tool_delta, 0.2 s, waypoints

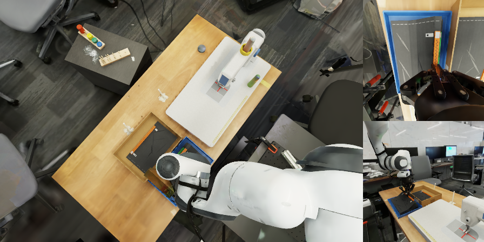R -39 934 -30, 0 100 -1, -76 1 65, 12. Camera 1007, 0 98 19, 100 0 0

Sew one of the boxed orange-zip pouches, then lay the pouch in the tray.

R500511514500499500488
